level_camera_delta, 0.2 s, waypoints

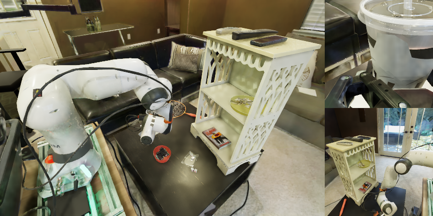R -94 816 967, 4 32 95, 100 -1 -4, 71. Camera 912, -1 59 81, 100 2 0

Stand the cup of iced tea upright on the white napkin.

R499519505501498502459
